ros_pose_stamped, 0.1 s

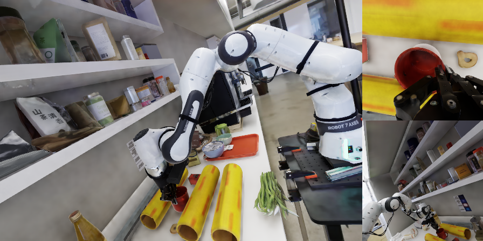R 663 216 84, 5 -12 -99, 2 99 -12, 6. Camera 239 763 543, 41 -89 -20, -87 -32 -37
pose: {position: {x: 0.6626, y: 0.2155, z: 0.0838}, orientation: {x: 0.006, y: 0.998, z: -0.060, w: 0.027}}
gripper: {position: 0.0064}

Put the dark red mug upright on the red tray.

pose: {position: {x: 0.6617, y: 0.2046, z: 0.1520}, orientation: {x: 0.005, y: 0.997, z: -0.062, w: 0.035}}
gripper: {position: 0.0000}
